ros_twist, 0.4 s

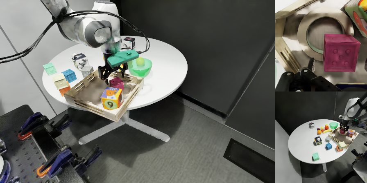R 553 47 68, 0 3 -100, -98 20 1, 84. Camera 207 -418 487, 56 51 -66, 66 -75 -2

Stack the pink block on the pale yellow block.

twist: {linear: {x: -0.004, y: 0.001, z: -0.009}, angular: {x: -0.01, y: 0.02, z: -0.01}}
gripper: {position: 0.044}
